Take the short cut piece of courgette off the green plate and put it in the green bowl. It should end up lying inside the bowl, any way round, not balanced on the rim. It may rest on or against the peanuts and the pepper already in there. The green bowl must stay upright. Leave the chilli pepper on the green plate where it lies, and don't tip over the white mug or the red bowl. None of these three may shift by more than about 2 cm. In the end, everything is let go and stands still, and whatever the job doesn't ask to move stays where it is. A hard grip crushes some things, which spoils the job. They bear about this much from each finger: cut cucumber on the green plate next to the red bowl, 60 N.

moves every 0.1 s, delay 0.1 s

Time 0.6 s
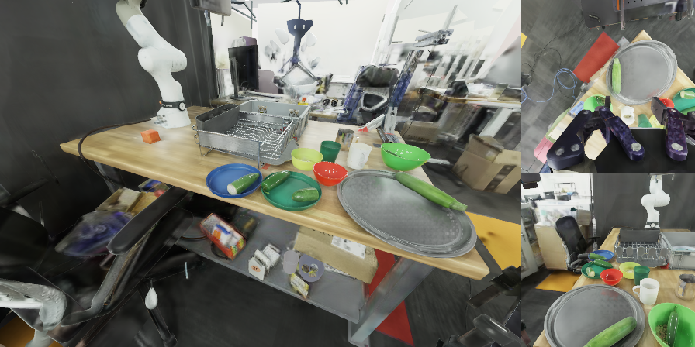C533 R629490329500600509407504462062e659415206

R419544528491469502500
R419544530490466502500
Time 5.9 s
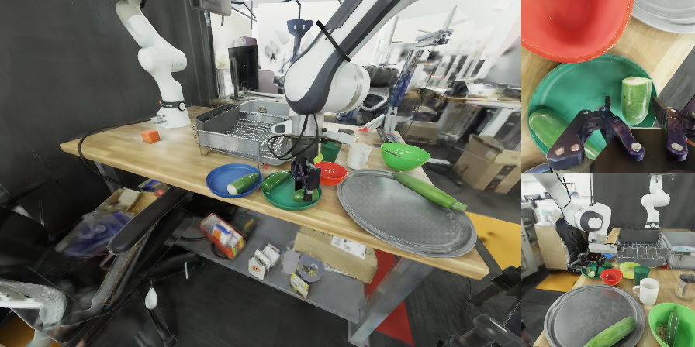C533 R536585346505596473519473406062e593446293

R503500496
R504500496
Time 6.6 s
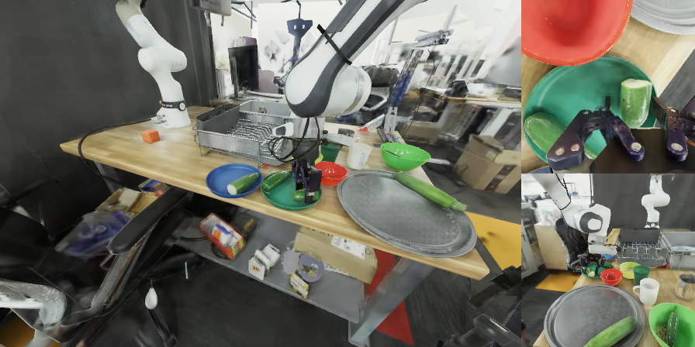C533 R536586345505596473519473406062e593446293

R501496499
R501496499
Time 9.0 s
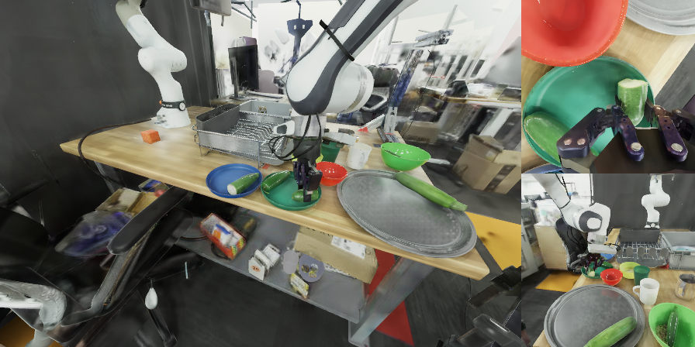C533 R537585344505596473519473406034e594445292

R513433507500502499490
R524419511501504499490
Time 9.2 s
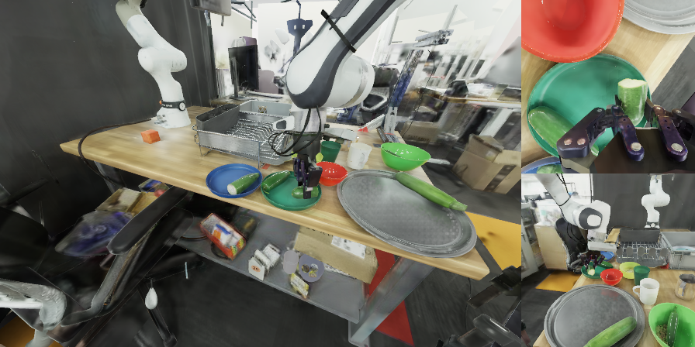C533 R536578345505596473519472406034e595441291

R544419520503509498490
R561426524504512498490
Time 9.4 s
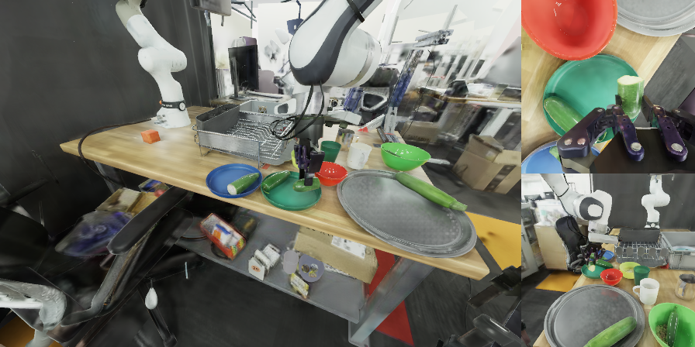C533 R537570348504596473517473405030e598437289

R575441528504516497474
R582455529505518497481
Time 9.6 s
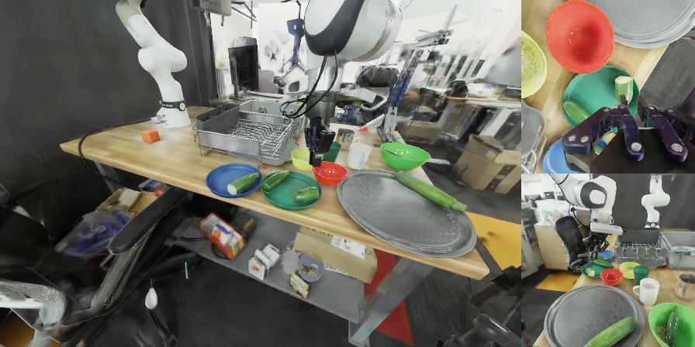C533 R547557354502597476508476403013e605430286

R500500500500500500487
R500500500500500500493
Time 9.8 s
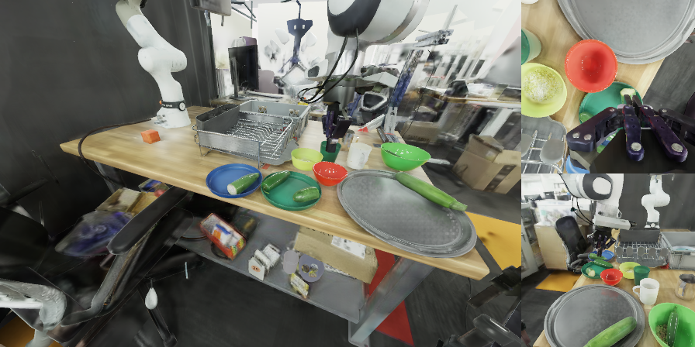C533 R555553358501597477502477403004e608427285

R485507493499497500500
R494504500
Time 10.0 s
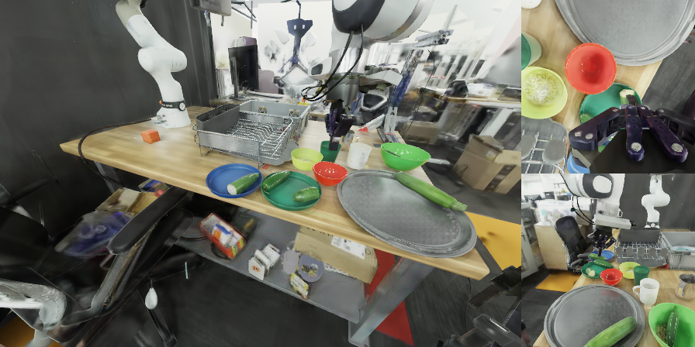C533 R553553357500597476503476403000e609426285

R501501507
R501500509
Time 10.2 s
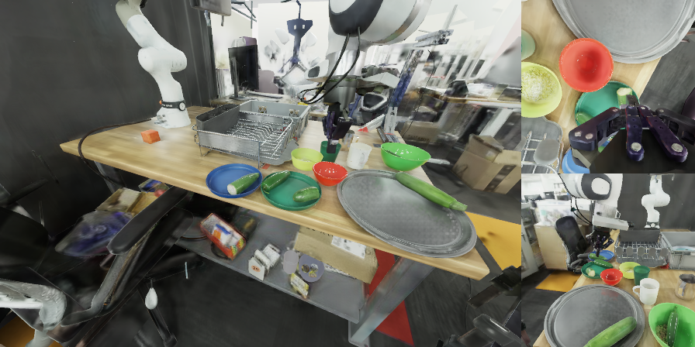C533 R552554355501597476504476403000e608426285

R501500508
R501500508
R501500507
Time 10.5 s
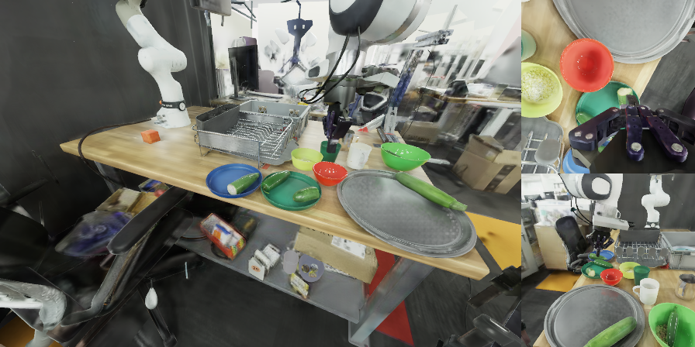C533 R552553356500597476503476403001e608426285

R501501506
R501502503
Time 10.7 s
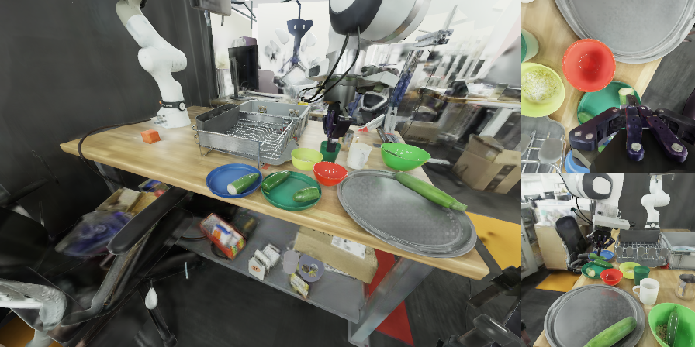C533 R553553357500597477503477403000e608427285

R500502501
hold
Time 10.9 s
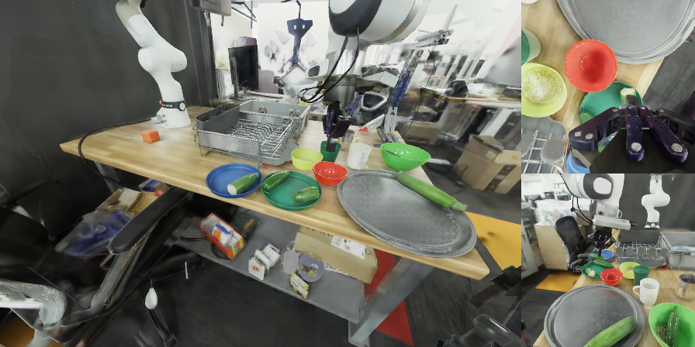C533 R553554358501597477503477403000e608427286

hold
hold
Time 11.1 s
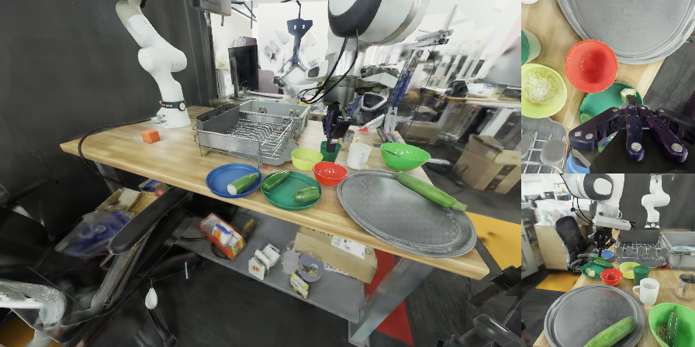C533 R553554358501597477503477403001e608427286

R499498499
R499498499
R495500497500499500540
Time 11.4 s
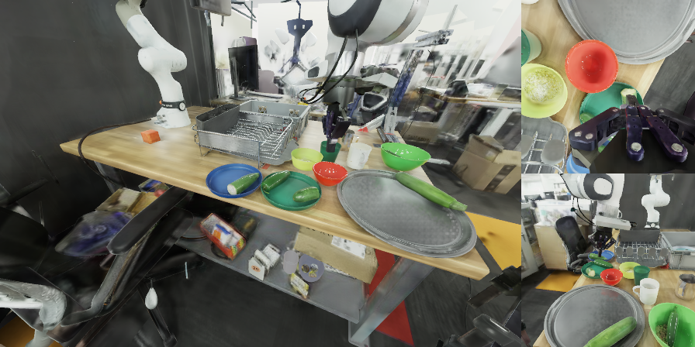C533 R553554358501597477503477403000e608427286

R491502495500497500540
R479508490499492500540
